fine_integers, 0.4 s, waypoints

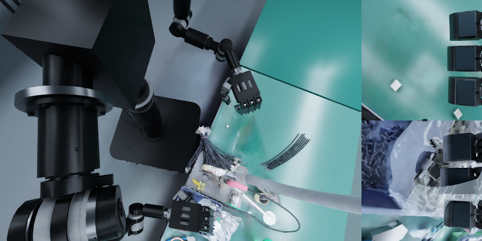R 373 -449 26, 26 -22 -94, -79 52 -33, 27, tips -113 -69 128, -98 -99 127, -75 -117 128, -52 -136 120. L 453 89 103, 0 12 -99, 93 -38 -5, 31, tips -112 68 129, -100 102 127, -78 123 128, -54 140 120. Base. Camera 253 -316 920, -6 31 -95, 98 19 0
37294,-44932,2603,-13999,26285,-4805,2652,-11252,-6864,12787,-9847,-9880,12707,-7464,-11715,12766,-5235,-13605,12029,45310,8868,10315,-25207,-16911,-1006,3098,-11230,6762,12929,-10047,10236,12727,-7807,12281,12787,-5444,14018,11986,0,0,0

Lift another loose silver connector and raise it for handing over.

37266,-44912,4339,-12314,27395,-4341,2582,-11233,-6890,12766,-9862,-9898,12715,-7494,-11755,12780,-5247,-13621,12034,45308,8875,10313,-25199,-16908,-1003,3042,-11246,6818,12883,-10018,10195,12691,-7777,12236,12755,-5416,13976,11967,4,4,2
